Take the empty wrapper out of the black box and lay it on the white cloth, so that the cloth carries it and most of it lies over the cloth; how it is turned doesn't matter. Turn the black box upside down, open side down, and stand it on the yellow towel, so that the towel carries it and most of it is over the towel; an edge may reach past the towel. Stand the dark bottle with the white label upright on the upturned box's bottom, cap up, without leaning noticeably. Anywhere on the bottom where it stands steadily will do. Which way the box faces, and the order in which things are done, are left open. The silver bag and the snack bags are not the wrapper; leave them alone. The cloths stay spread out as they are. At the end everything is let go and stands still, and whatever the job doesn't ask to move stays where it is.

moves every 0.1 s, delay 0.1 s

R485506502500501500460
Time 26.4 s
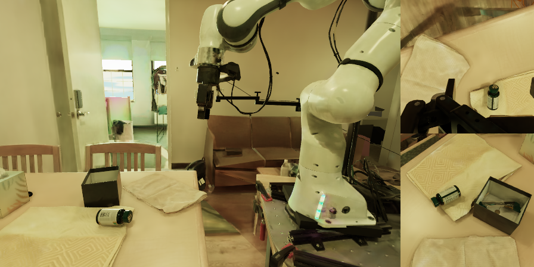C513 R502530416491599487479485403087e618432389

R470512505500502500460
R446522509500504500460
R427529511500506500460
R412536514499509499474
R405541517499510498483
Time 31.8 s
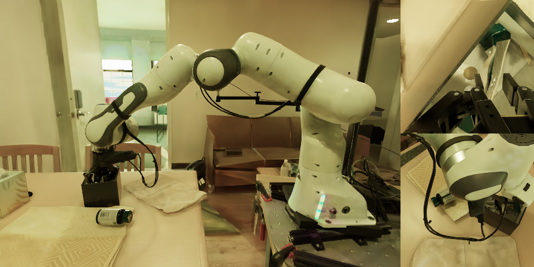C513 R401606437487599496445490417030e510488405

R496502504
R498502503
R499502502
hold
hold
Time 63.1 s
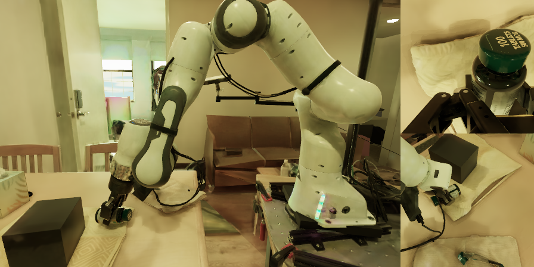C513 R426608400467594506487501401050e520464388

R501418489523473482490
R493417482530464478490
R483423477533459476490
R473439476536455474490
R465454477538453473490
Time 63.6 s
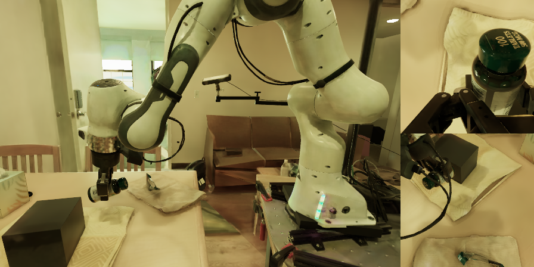C513 R426581395484595526529530409050e530452377

R457469478540452472490
R451479477541451472490
R447489475542451472490
R445495472542451472490
R445500471542451472490
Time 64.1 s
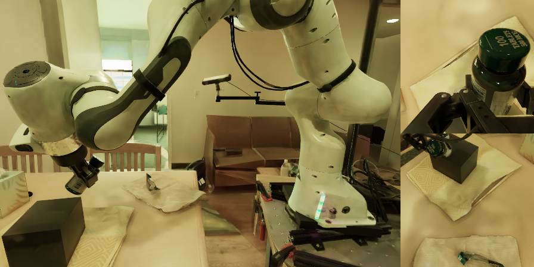C513 R415568387487578561584541466050e528460365

R447502471542451472490
R453504474539456474490
R460505478535462477490
R471506484526473484490
R478508487518482490490
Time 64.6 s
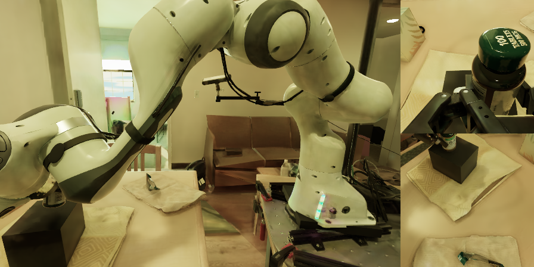C513 R400572379467553578594511532050e522476355

R484503490511490495490
R487499491507494497490
R489495491505496499490
R490494491504497499490
R491494491503497499490
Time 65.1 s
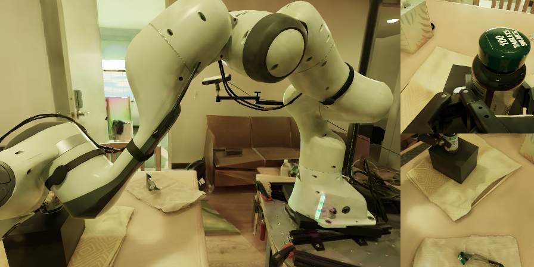C513 R397574378462547580591501542050e521481353

R492495491503497499490
R494497492503498500490
R497500495
R499502498
R501502501
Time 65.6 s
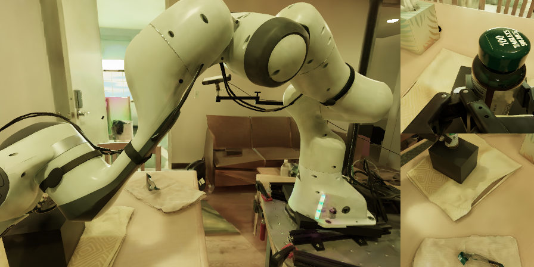C513 R395573376460545580589500545050e521482352

R502501502
R502499502
R503499502
R503499501
R503500501
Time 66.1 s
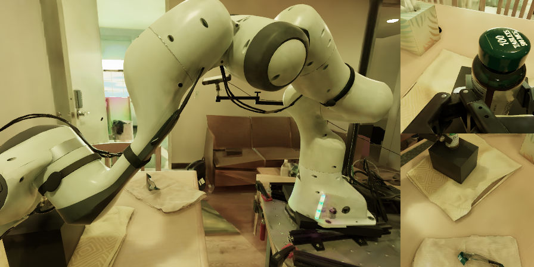C513 R395573376460544580589500545050e521484351

R502500500
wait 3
R501504500
R501509500
R501512500
R501515500
R501515500
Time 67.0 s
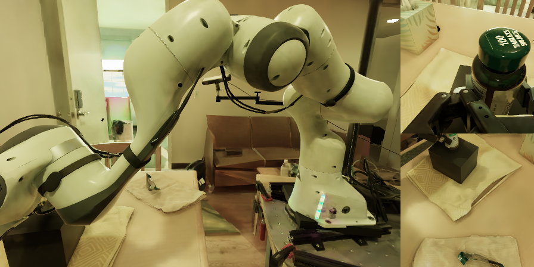C513 R395574376461545580590499544050e521484351

R500514500
R499511500499500500531
R498508499499500501531
R497507499499500501531
R497506499499500501525
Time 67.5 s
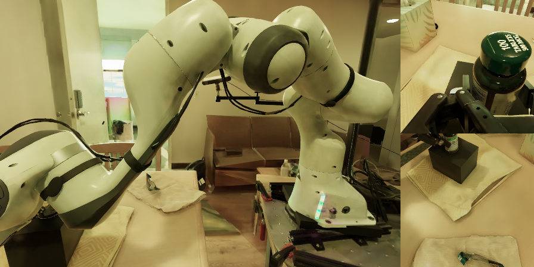C513 R396576377461545581590498544063e521485351

R497507499499500501513
R497507499
R498506499
R498504499
R498502499
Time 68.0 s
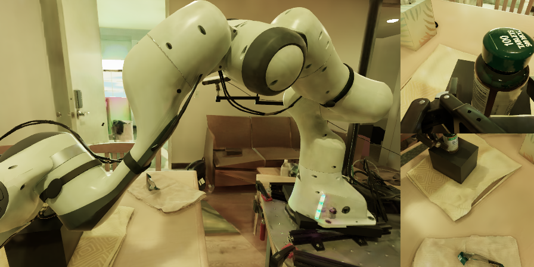C513 R396577377461545580590498544081e520486352

hold
hold
hold
R506493489
R512486478
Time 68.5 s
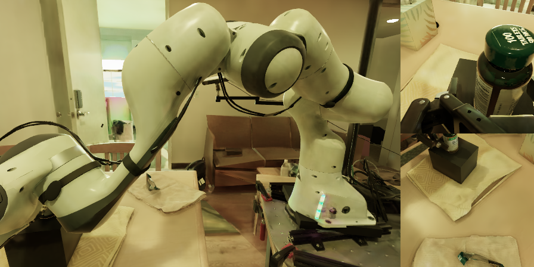C513 R395578376461545580590499544081e520486351

R519474466
R526462457
R530457458
R531459463
R526471480
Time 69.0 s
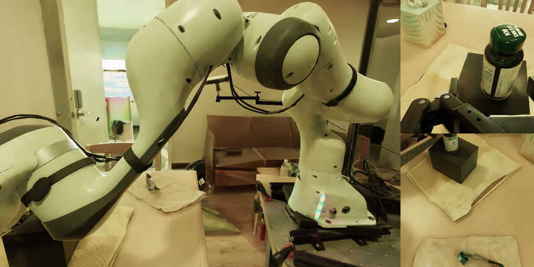C513 R398570363459545579589502545081e523483348

R521484495500501497500
R516493505501501496500
R513497508501501496500
R512498507501501497500
R511496505501501497500
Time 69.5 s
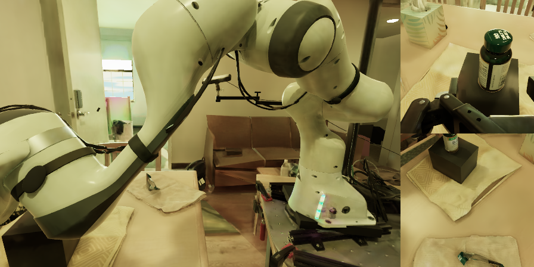C513 R401565358459545580589502545081e526479346

R510495504
R508495502
R506495500
R504497498
R502500498
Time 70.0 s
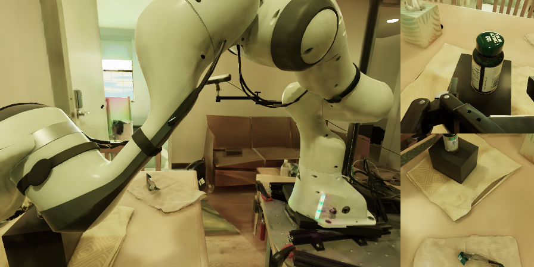C513 R403564360461546580590500544081e527477346

hold
R498502500
R497501501
R497501501
R497501501
R497501501
R497501501
R497501500
R497501500
R497502499
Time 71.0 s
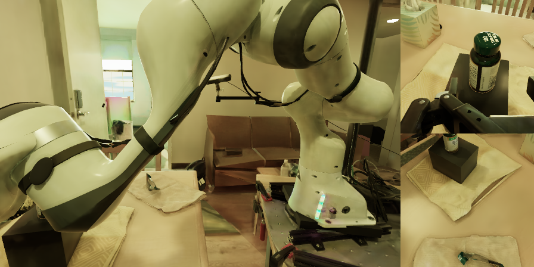C513 R404564360461545580590499544081e528476346

R497502499
R497501499
R497500499
R497500499
hold
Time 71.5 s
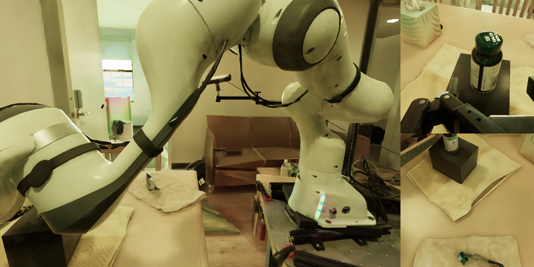C513 R404564359461545580590499544081e528477346

done
